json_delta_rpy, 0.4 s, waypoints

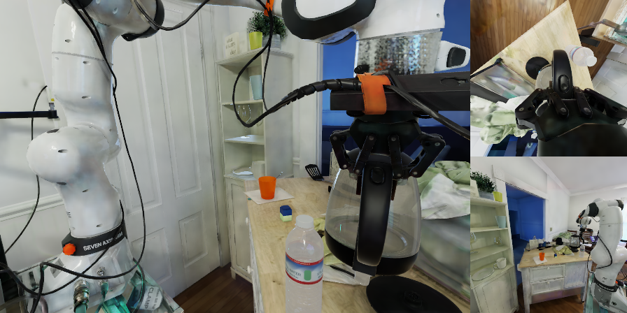R 530 267 250, -7 16 -98, -97 -23 3, 40. Camera 615 -129 385, -69 70 -21, 72 69 -5

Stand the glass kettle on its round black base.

{"arm": {"position": {"x": 16.2, "y": 10.0, "z": 26.4}, "rotation": {"roll": 2.8, "pitch": -1.1, "yaw": 1.1}, "grip": 0.00}}
